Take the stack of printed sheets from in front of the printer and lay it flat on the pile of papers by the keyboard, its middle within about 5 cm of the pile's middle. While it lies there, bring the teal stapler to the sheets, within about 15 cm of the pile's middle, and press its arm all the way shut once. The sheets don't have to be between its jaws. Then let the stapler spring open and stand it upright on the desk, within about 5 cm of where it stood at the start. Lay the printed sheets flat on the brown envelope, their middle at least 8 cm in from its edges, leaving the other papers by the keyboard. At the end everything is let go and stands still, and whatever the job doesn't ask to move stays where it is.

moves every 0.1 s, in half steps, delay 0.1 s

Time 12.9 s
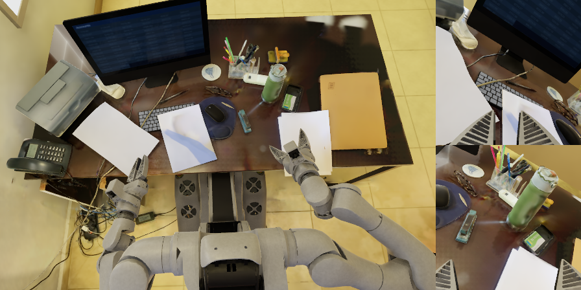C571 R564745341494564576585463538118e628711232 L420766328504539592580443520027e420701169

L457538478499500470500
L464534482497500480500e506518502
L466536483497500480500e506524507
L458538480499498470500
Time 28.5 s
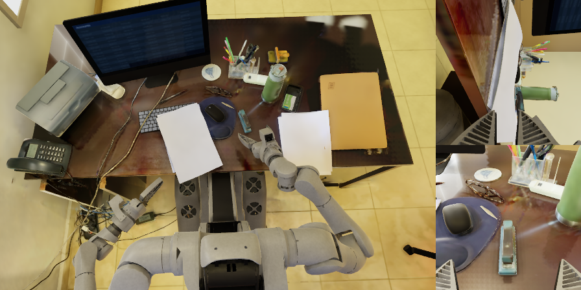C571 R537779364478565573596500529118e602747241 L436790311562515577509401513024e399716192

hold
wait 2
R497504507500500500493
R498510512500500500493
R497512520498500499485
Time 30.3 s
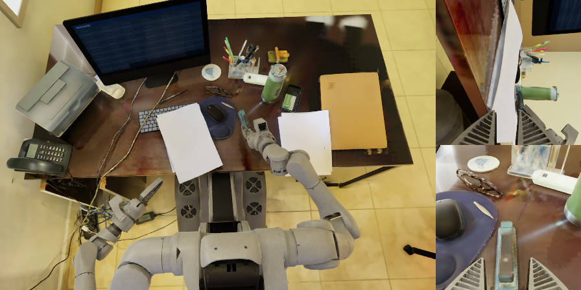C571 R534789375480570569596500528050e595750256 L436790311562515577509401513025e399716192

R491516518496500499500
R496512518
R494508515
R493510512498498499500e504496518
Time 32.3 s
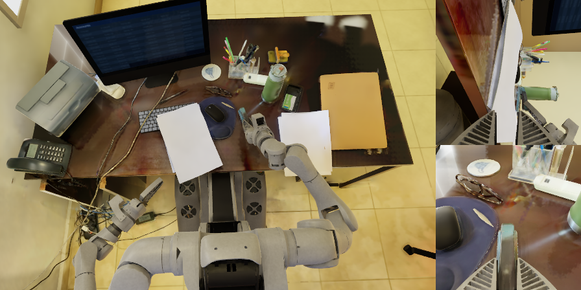C571 R532786379479569569596500529020e594750260 L436790311562515577509401513025e399716192

R502470501
R500468500506502502490
R501464503507500503490
R501466503506500502490
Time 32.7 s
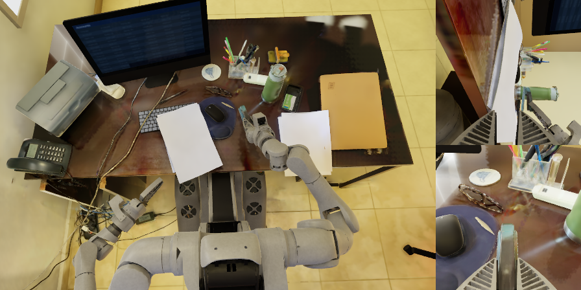C571 R532780379478567571596500529020e595750260 L436790311562515577509401513025e399716192

R503470503506502502490
R499468502
R502478501e511494504
R501488503e512492502
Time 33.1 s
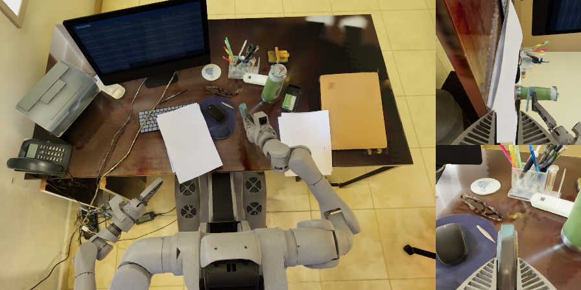C571 R532776379478565573596501528020e596749260 L436790311562515577509401513025e399716192

R503494503
R497496501
R496496500
R496498499
hold
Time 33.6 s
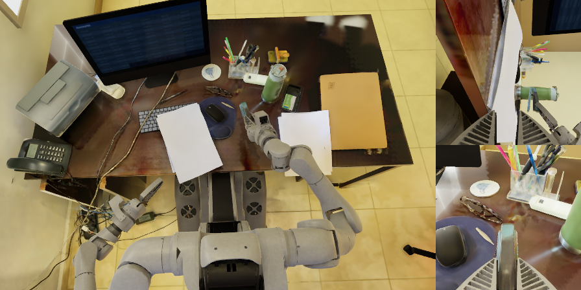C571 R533775380478565573596500528020e597748260 L436790311562515577509401513025e399716192

hold
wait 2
R487500500502498501490e500500500
R456500497501492503490e495500509
R419498495501486503490e486502525
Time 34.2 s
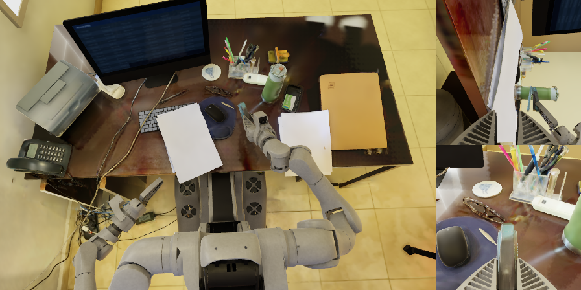C571 R528776378476564572595501531020e596749262 L436790311562515577509401513025e399716192

R387492494502480505490e481502540
R367486491506476507490e477500545
R351484481507472505490e475498550
R347486469506470502490e474494559
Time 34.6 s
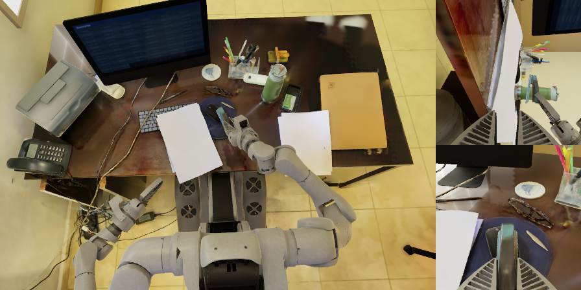C571 R500777372461563567588504548020e592749268 L436790311562515577509401513025e399716192

R355484465507470503490e476490559
R370488460508472501490e480488554
R392494457507474498490e484486549
R413494463508478496490e486486544
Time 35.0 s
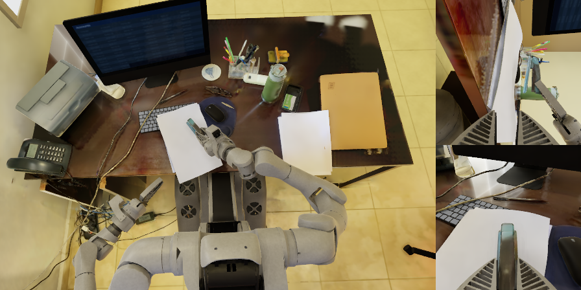C571 R472778359447562558575503566020e588747277 L436790311562515577509401513025e399716192

R440494473508484496490e492488533
R466494489507490498490e497492520
R489492507e499496508
R499496508
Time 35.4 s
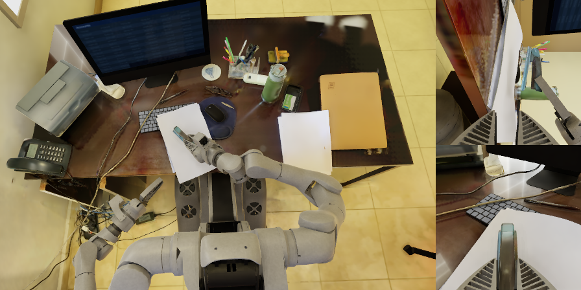C571 R464778355443561555569500572020e587746282 L436790311562515577509401513025e399716192

R502498507
R502498507
R502498507
R502498507
R502498505
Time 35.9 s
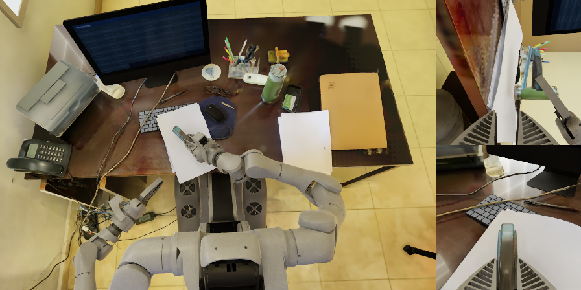C571 R464778355443561555569500572020e587745283 L436790311562515577509401513025e399716192

R500498504
hold
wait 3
R501516503e505502493
R505546504e511504481
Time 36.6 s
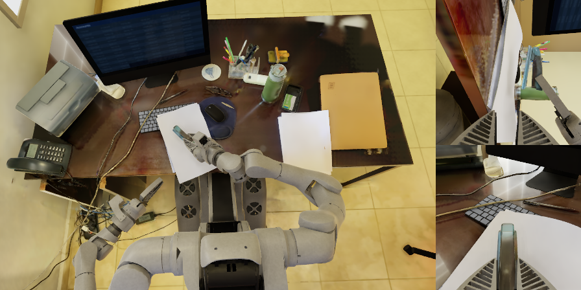C571 R464778357443560556569499572020e587746282 L436790311562515577509401513025e399716192

R506560496e515506476
R507540494e510504485
R502514494
R501506496
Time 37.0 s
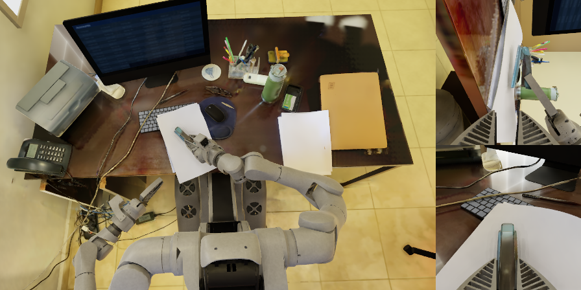C571 R465785357443560556569499572020e589746280 L436790311562515577509401513025e399716192

R501504496
R501504496
R501504496
R500504496
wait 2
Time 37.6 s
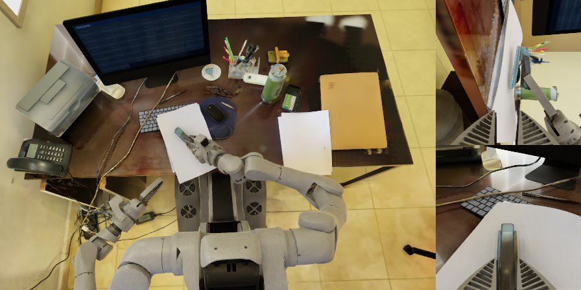C571 R465786356443561555569500572020e589746279 L436790311562515577509401513025e399716192

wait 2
R500504500501500503490
R500508500
R501508498
R501510498503500503490
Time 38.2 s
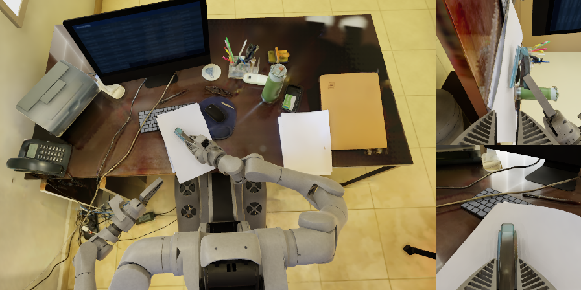C571 R465786356442559556570500572020e590746278 L436790311562515577509401513025e399716192

R501512498506500507490
R504516495505500508490
R504514495504500506490
R503514497505500504490
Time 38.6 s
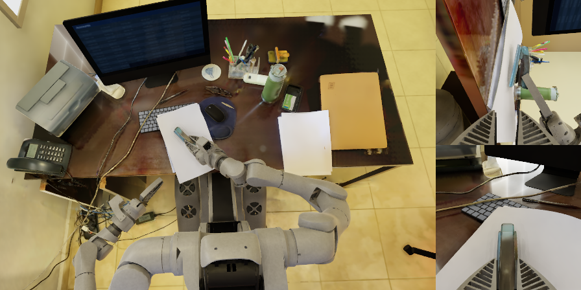C571 R464787357439553559570500572020e593746274 L436790311562515577509401513025e399716192

R503514497504500506490
R503514497504500506490
R503514497504500506490
R503514497
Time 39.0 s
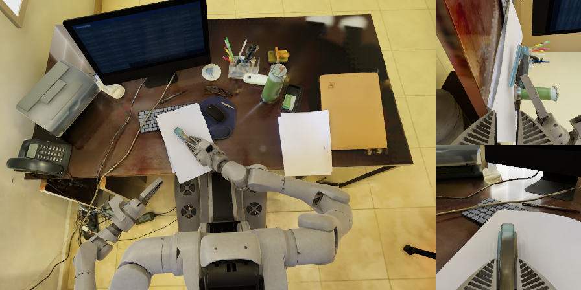C571 R464788357437547561570500572020e595747270 L436790311562515577509401513025e399716192

R503514497503500503490
R503514497505500504490
R503516497504500506490
R503516497504500506490
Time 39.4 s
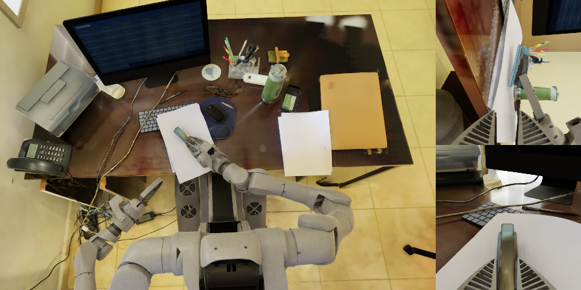C571 R464789357435542563570500572020e597747267 L436790311562515577509401513025e399716192

R503516497505500504490
R503516497503500503490
R503516497502500505490
R503516497
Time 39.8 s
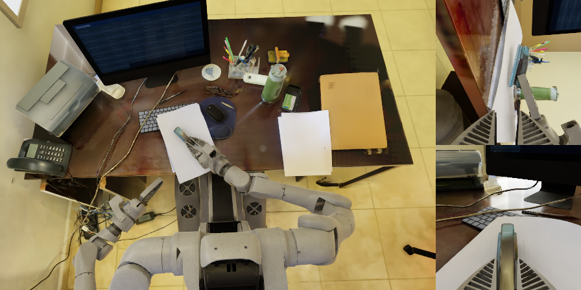C571 R464789357433537565570500572020e597747264 L436790311562515577509401513025e399716192

R503514497
R503514497
R503514497
R503514497
R503514497
R503514497
R503514497
R503514497
R503514497
R503514497
R503514497
R503514497
R503514497
R503508497496498494490
R503504497492498488490
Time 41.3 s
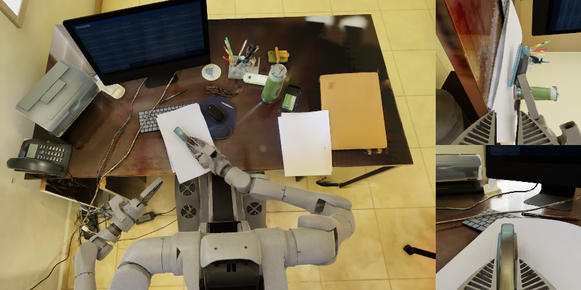C571 R464789356433537565570500572020e597747265 L436790311562515577509401513025e399716192

R503494497485500484490
R502484501480500480490
R500476500485500482490
R499468502492498486490
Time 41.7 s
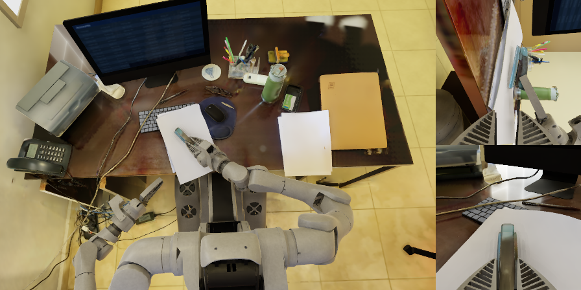C571 R465787356439552560570500571020e595746271 L436790311562515577509401513025e399716192

R499470502493498491490
R499468504494500493490
R496462505496500494490
R496460505497498497490
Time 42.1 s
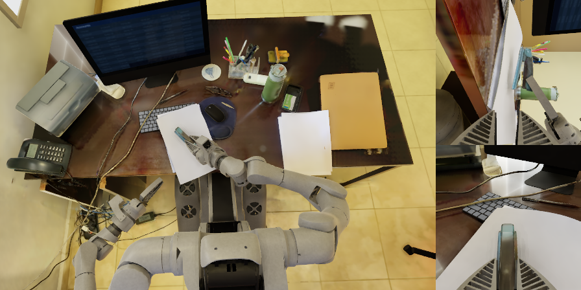C571 R465783355442558557570500572020e591746278 L436790311562515577509401513025e399716192

R496470505
R499474504499500497490
R499474502497500497490
R496476505
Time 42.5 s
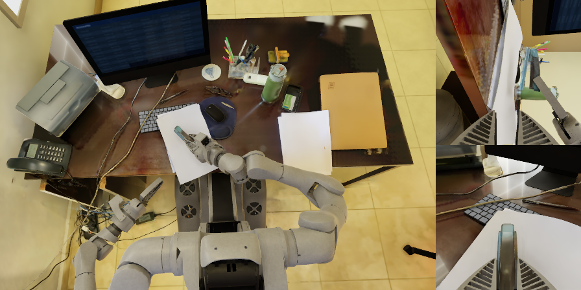C571 R465778356443561555570500572020e588746281 L436790311562515577509401513025e399716192

R499486504e486506503
R499492502e488506498
R497498497
hold
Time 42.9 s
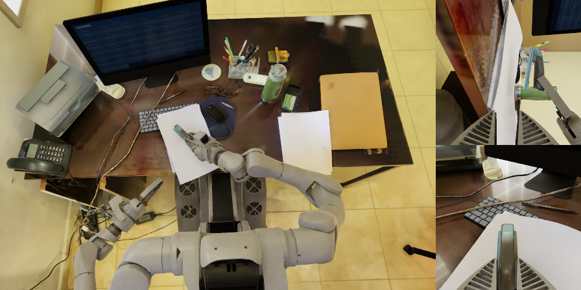C571 R465777356443561555570500572020e587746282 L436790311562515577509401513025e399716192

R499496502
R499496502
R501496503
hold
hold
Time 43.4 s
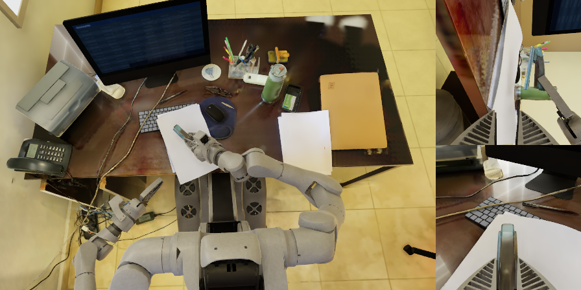C571 R465776356442560555569500572020e587746282 L436790311562515577509401513025e399716192

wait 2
R530504518498508499490e510498497
R607510557492526499490e545488483
R701514590487548500490e587470466
R767510598487560495490e616450452
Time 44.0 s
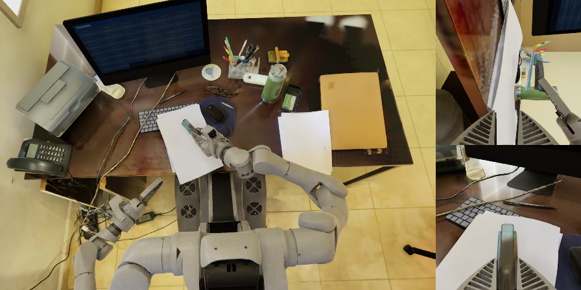C571 R485775368452562562581503559020e595742279 L436790311562515577509401513025e399716192

R780502575491558490490e618434448
R736490548495546490490e599432454
R654492517495528492490e563448468
R565504499496512494490e526476486
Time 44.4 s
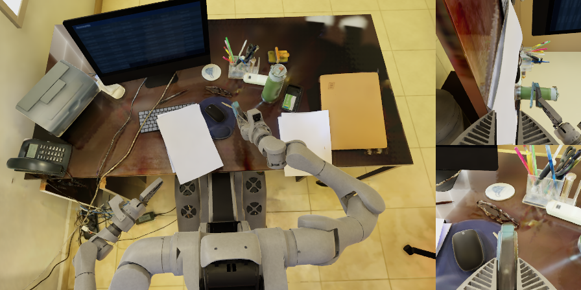C571 R531772380478566572596500529020e612733272 L436790311562515577509401513025e399716192

R515508495
R500506496
R500504496
R500504496
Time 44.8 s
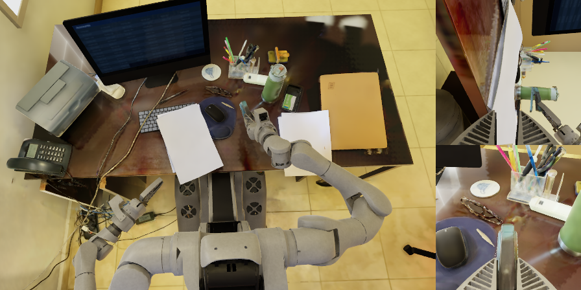C571 R532772380479567572596499528020e614731271 L436790311562515577509401513025e399716192

R500504496
R499504497
hold
hold
hold
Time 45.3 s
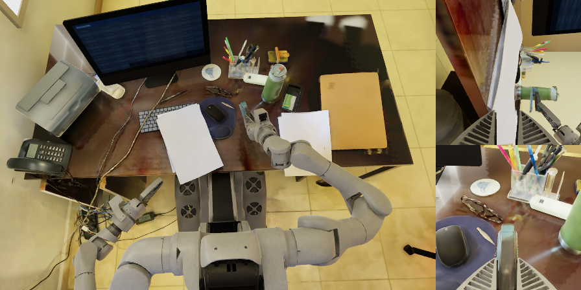C571 R532773379479567571596500528020e614732270 L436790311562515577509401513025e399716192

R501538503497500501490e495510492
R501612503492500499490e480532480
R501638496489500496490e474538478
R498580493492500499490e483522487
R499518502
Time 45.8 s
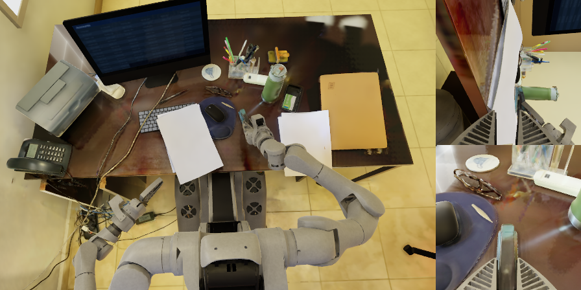C571 R532792379480571567596500528020e612735268 L436790311562515577509401513025e399716192

hold
hold
hold
R502500501501500498525
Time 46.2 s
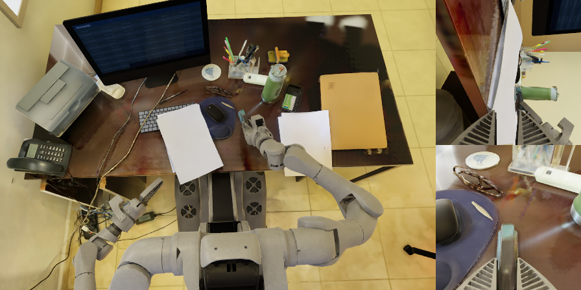C571 R532792379480571568596500528020e611736267 L436790311562515577509401513025e399716192

R502500501501500498525
R503500499500500500518
hold
hold
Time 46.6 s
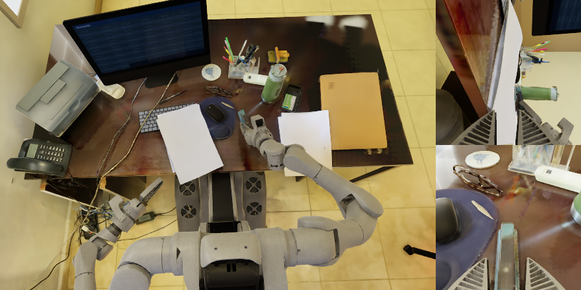C571 R532792379480571567596500528042e611736267 L436790311562515577509401513025e399716192

hold
hold
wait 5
R501498498e501500498
R503490493499502504500e504498491
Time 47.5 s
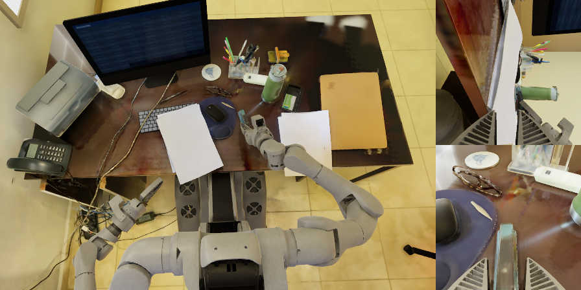C571 R533791379480571568596500528042e612735266 L436790311562515577509401513025e399716192

R505480481497502507500e510496478
R509470469496502511500e516492468
R508466456495502513500e522488459
R508464445493500512500e526482454
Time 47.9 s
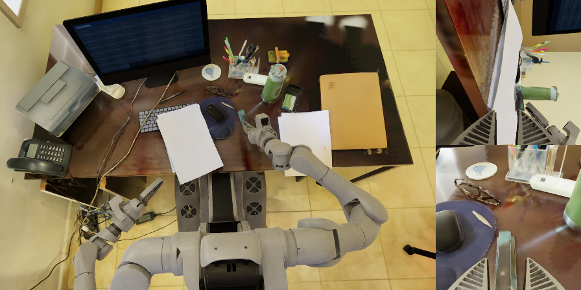C571 R534783376476569568596508526042e614734262 L436790311562515577509401513025e399716192

R504456437493498512500e528476453
R500454432494496511500e529472451
R492458424495494509500e528468453
R486462422493492508500e527466457
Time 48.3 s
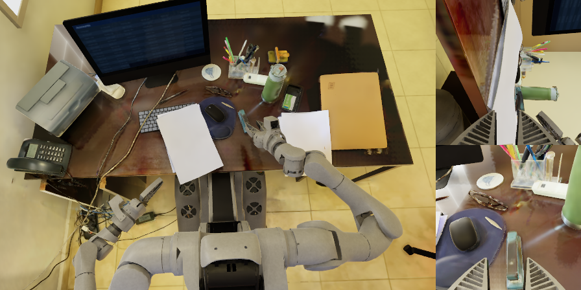C571 R535770366469568567595516527042e620728254 L436790311562515577509401513025e399716192

R482466423493490506500e525464462
R480472428495490502500e522466470
R477482431493490502500e517470477
R483486449496492500500e513476483
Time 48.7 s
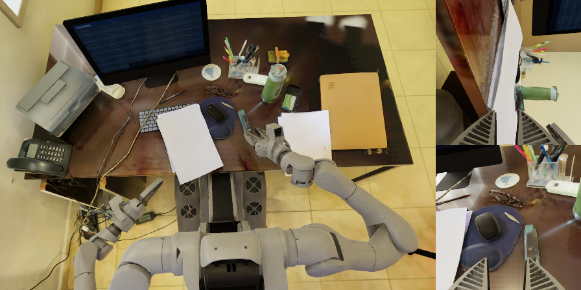C571 R531761353462568563592521533042e624722248 L436790311562515577509401513025e399716192

R490494469e509486488
R494502483e502494494
R500502496
hold
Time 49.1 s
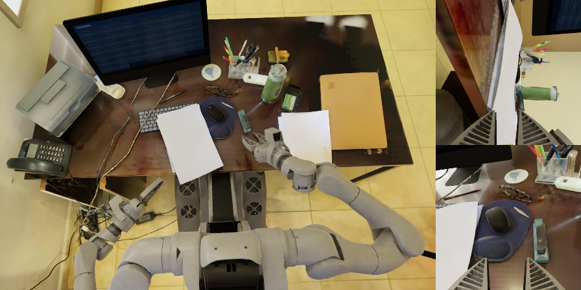C571 R530760349461569562591521535042e625720246 L436790311562515577509401513025e399716192

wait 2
R499504497499500502500e498504495
R491510496496500509500e493514485
R484518498493502519500e485526471
R479530499489506528500e476538457
